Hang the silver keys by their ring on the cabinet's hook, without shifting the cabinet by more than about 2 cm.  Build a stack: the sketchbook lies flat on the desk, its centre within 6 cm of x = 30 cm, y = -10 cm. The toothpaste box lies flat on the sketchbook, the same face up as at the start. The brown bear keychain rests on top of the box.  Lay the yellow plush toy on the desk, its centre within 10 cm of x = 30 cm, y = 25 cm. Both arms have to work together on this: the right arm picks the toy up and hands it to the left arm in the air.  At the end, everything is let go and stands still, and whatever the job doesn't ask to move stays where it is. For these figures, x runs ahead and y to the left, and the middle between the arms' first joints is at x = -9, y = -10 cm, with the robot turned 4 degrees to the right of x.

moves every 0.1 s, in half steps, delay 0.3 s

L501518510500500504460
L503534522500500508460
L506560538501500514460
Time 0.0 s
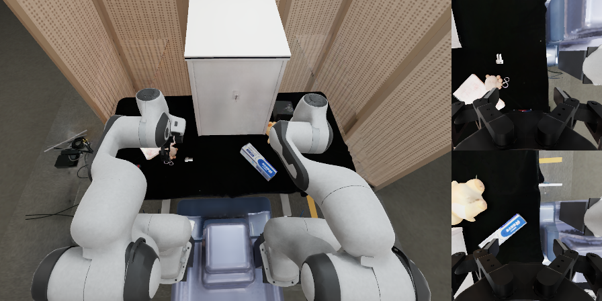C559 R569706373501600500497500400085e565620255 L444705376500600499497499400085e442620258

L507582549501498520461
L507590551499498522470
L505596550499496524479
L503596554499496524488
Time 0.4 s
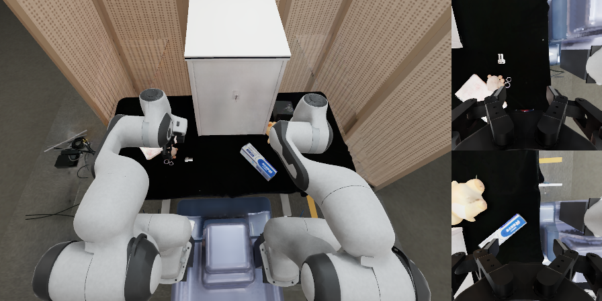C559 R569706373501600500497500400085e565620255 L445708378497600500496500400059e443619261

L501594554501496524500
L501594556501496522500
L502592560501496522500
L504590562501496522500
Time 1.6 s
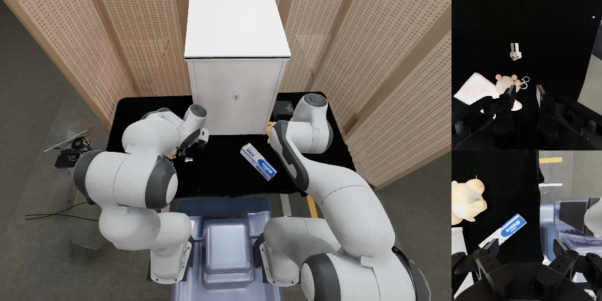C559 R569706373501600500497500400085e565620255 L448745399465594501497500400034e447614306

L506564526
L505560520504498502500
L503556516
L501552514
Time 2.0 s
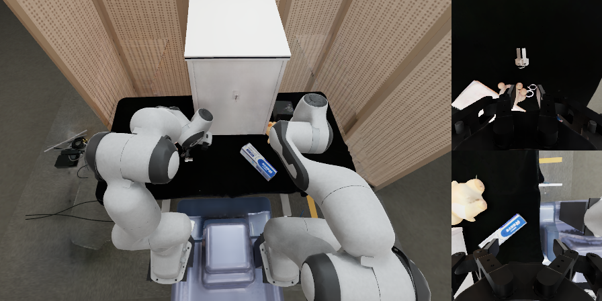C559 R569706373501600500497500400085e565620255 L449755403460592499498498400034e446617320

L501542514
L499536512
L499532512
L499530510
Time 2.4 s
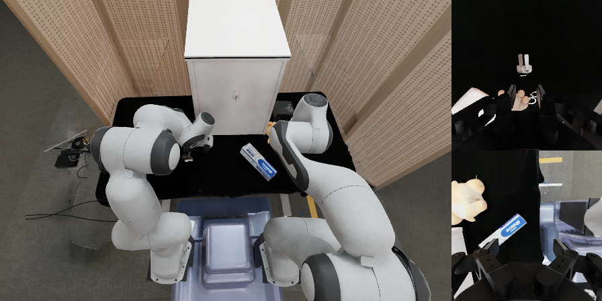C559 R569706373501600500497500400085e565620255 L449762405459591499498498400034e445620327

L501532510
L502532508
L502528508
L502522508
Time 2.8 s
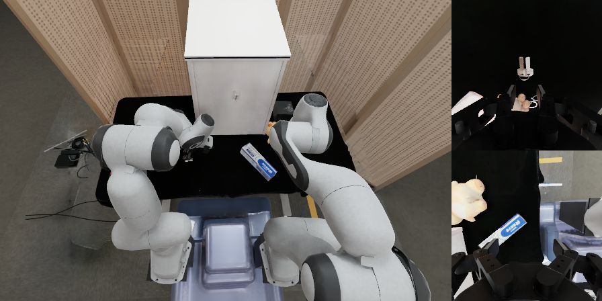C559 R569706373501600500497500400085e565620255 L449765405459591499498498400034e445622330

L502516508
L504512508
L504512508
L502510506
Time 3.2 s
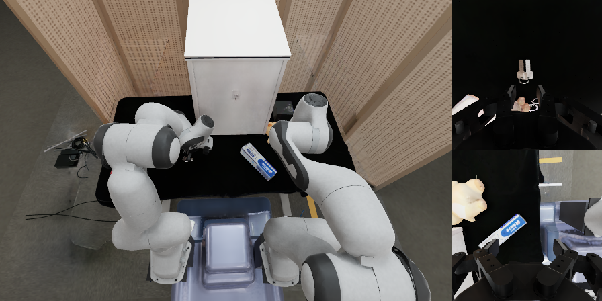C559 R569706373501600500497500400085e565620255 L449767405459591499498498400034e444623332

L502508504
L502506502
hold
hold
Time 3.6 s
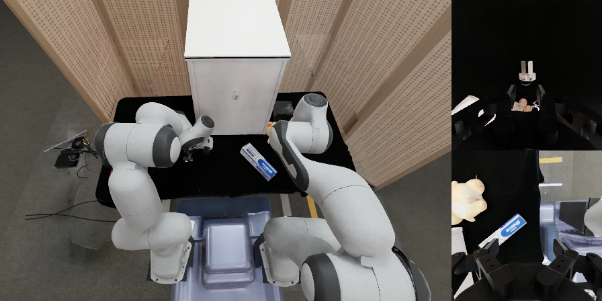C559 R569706373501600500497500400085e565620255 L449768406459591500498500400034e444623333

hold
hold
hold
hold
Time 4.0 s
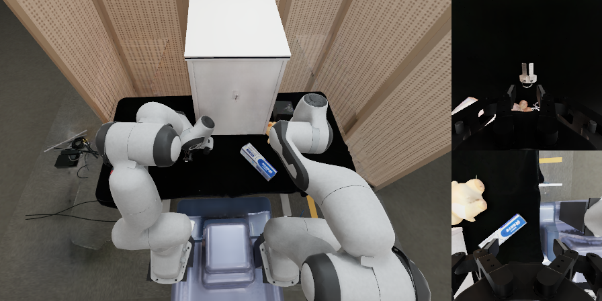C559 R569706373501600500497500400085e565620255 L449769406459591500499500400034e444624334

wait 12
L498506498
L500512498
L500518498
L502524496
L504530496
L504532496
L504528498
L504522500
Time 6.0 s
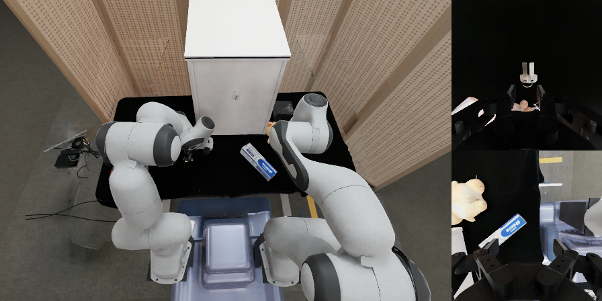C559 R569706373501600500497500400085e565620255 L449770406459591501498500400034e444624335

L504516502
L506512504
L506510504
L504510504
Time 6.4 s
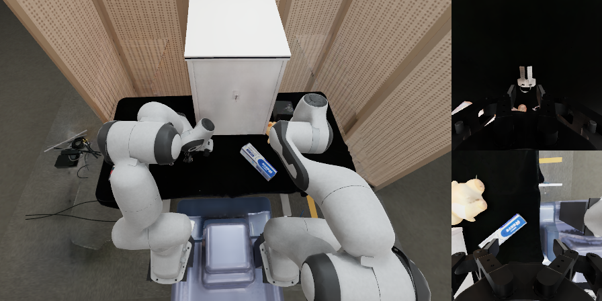C559 R569706373501600500497500400085e565620255 L449772405459591500498500400034e444625336

L504508504
L502504504
hold
hold
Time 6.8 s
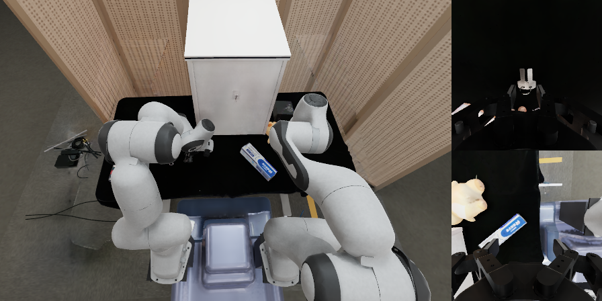C559 R569706373501600500497500400085e565620255 L449773406459591501498500400034e444625337

hold
hold
hold
hold
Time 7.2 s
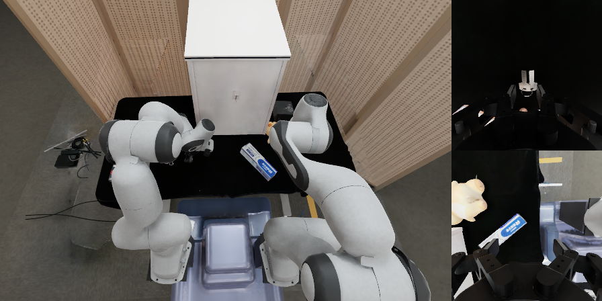C559 R569706373501600500497500400085e565620255 L450774406459591500499500400034e444626338

L498498498500500500466
L498498498500500500466
L498498498500500500470
L498498498500500500478
L500500496500500500481
L500500496500500500481
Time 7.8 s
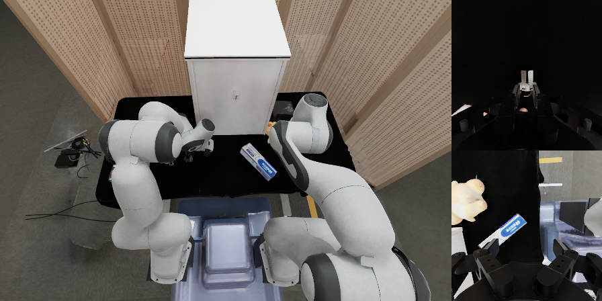C559 R569706373501600500497500400085e565620255 L450774406459591500499500400021e444626338

L500500496500500500481
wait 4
L500478496
L500456498
L500426498
L500400496
L506380492496506502490
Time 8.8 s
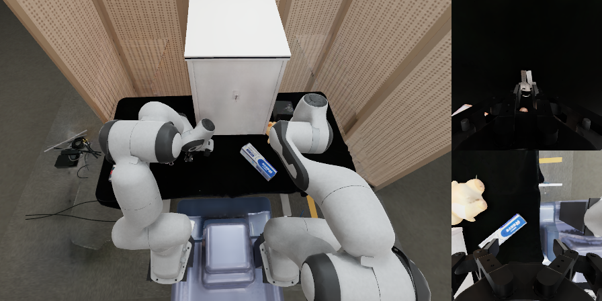C559 R569706373501600500497500400085e565620255 L450774406459591501499500400019e444626338

L513370489494512502490
L531370488492526502490
L545372487492536500490
L559386485492546500490
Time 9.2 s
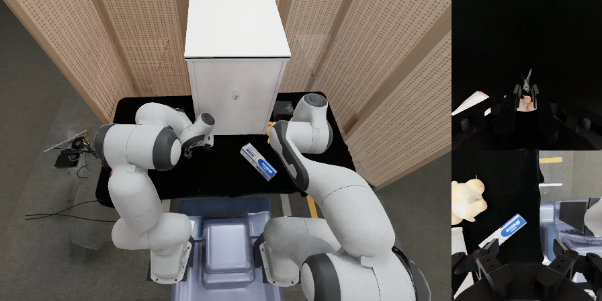C559 R569706373501600500497500400085e565620255 L451762408460592502499502400019e445621329

L567396486490550499490
L571406484490552499490
L571412486488554499490
L571414488488554499490
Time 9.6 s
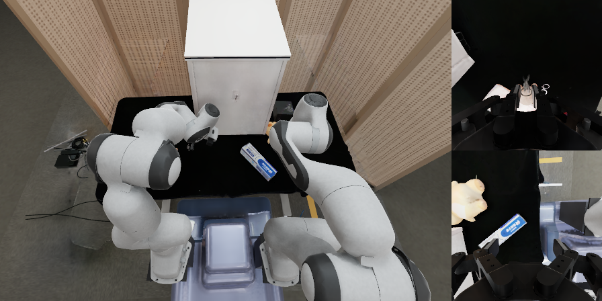C559 R569706373501600500497500400085e565620255 L458745410462592509482502402019e448616316

L571416490488554499490
L570414494488554499490
L574412496490556499490
L576412499490556499490
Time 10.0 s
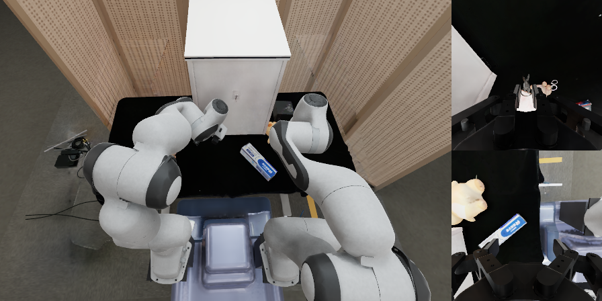C559 R569706373501600500497500400085e565620255 L469733410466593517456501410019e449614306

L578412499488556499490
L578412499488554499490
L578414499488556499490
L580414499488556499490
